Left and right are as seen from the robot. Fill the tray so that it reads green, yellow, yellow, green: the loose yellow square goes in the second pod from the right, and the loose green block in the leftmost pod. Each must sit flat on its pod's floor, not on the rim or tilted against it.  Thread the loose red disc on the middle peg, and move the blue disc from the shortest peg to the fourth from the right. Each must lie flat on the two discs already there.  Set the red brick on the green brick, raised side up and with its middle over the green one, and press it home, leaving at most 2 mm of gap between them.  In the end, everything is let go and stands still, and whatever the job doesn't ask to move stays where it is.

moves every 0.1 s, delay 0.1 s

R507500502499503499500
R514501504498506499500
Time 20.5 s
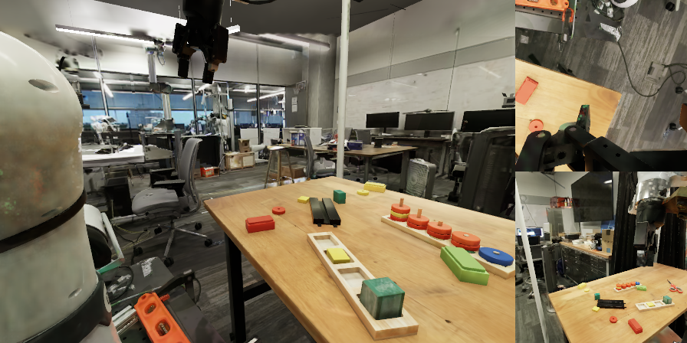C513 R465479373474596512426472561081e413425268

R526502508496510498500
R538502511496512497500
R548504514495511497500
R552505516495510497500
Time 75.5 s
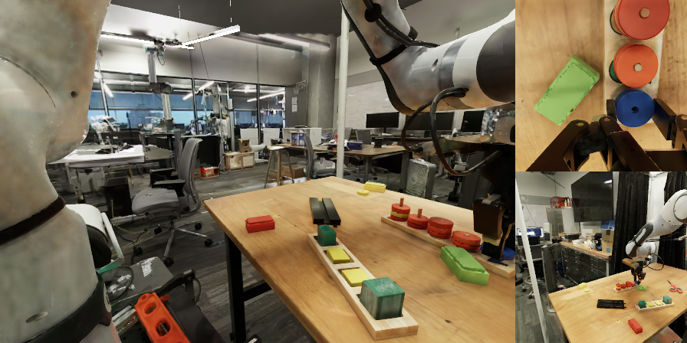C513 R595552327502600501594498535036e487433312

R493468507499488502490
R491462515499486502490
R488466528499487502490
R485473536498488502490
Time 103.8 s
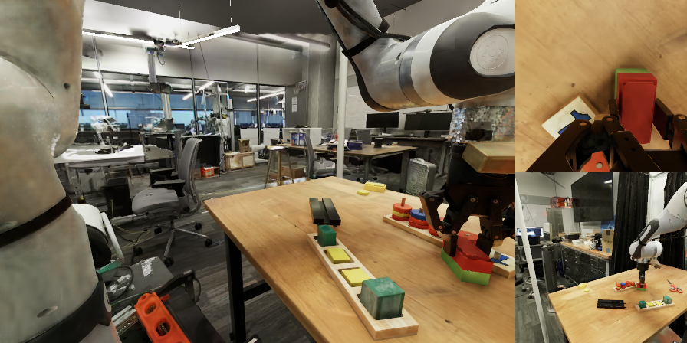C513 R580554324500600500405500533033e478427312

R499501500500500500516
R499501500500500500516
R499501500500500500510
hold
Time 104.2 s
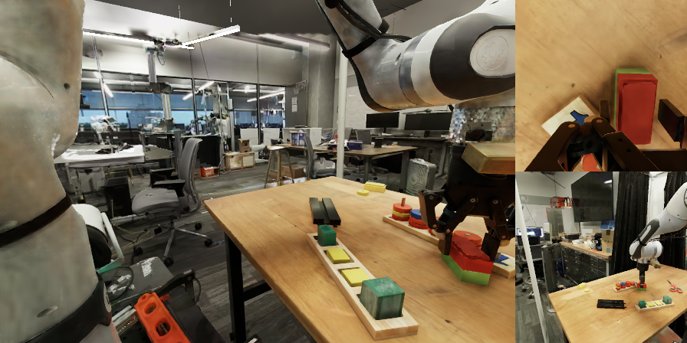C513 R580554324500600500405500533049e478427312

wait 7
R499493500
R499488500
R499477500
R499467500
R498451500
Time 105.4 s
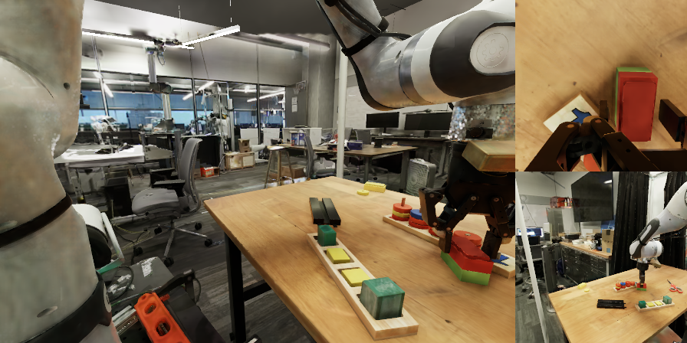C513 R580551325501600500405501532049e477426311

R496439499
R496450499
R496466498
R495484498499502502500
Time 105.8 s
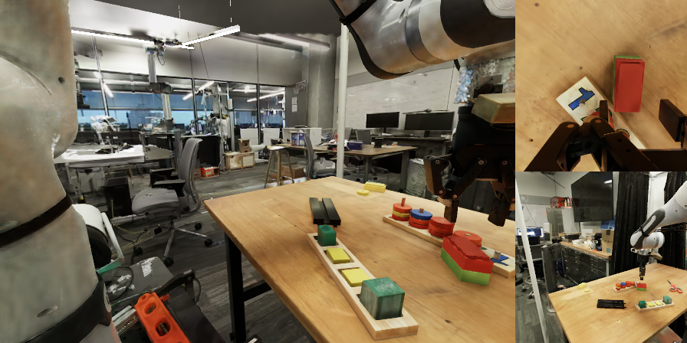C513 R580537325502600501405502531049e472423308

R496495498498502503500
R496499498498502503500
R497498498498502503500
R499498498
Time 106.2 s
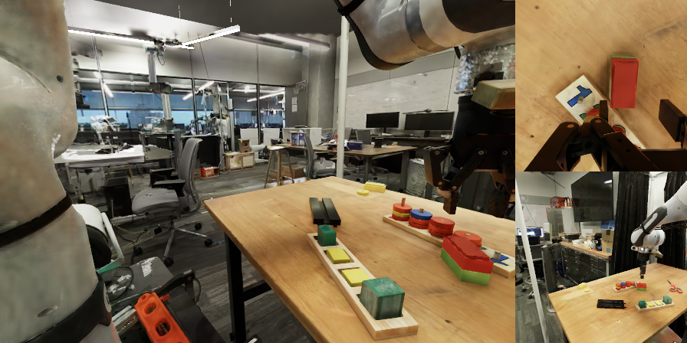C513 R579537325501600500405500532049e470422308

R501497499
R502498499
R503499500
R502501500
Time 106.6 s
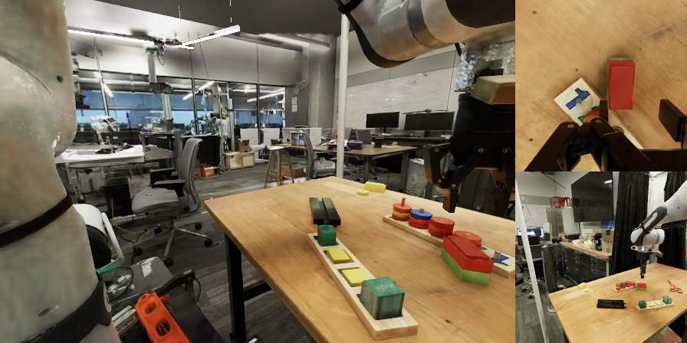C513 R579536324500600500406500533049e470422308

R502501500
hold
hold
hold
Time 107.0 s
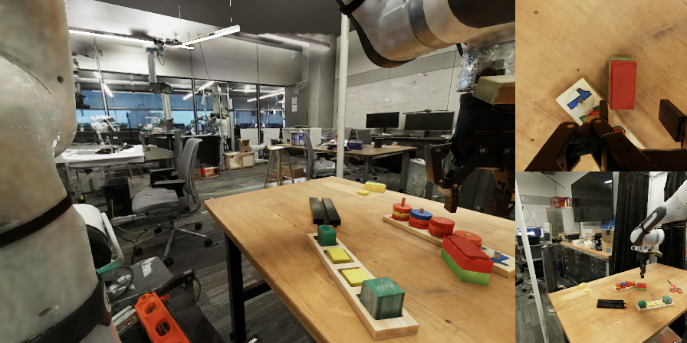C513 R579536324500600500406500533049e471423308

hold
hold
hold
hold
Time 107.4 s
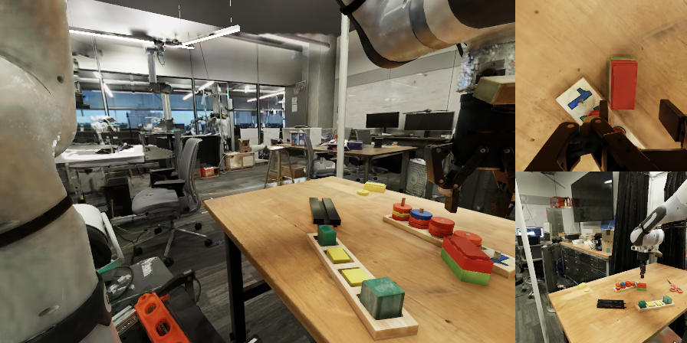C513 R579536324500600500406500533049e471423308

hold
hold
hold
hold
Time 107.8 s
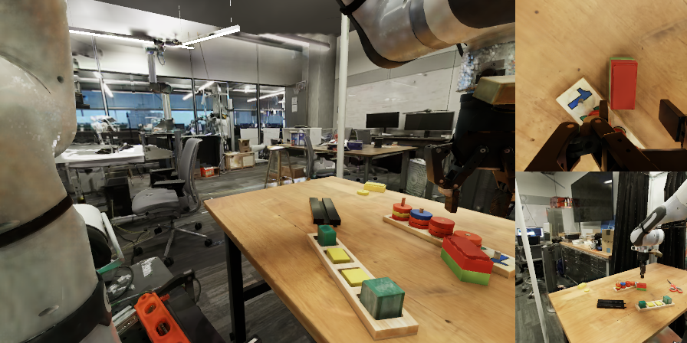C513 R579536324500600499406500533049e471423308

hold
hold
hold
hold
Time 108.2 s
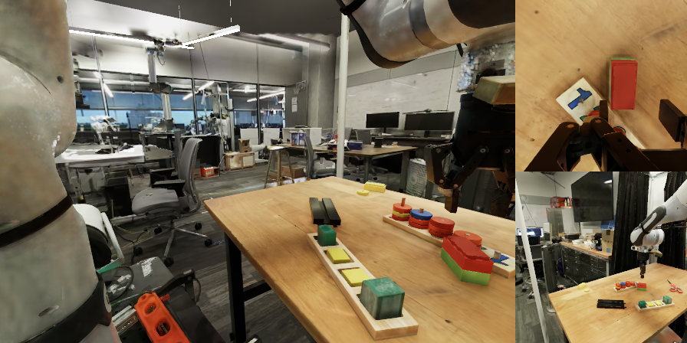C513 R579536324500600499406500533049e471423308

done
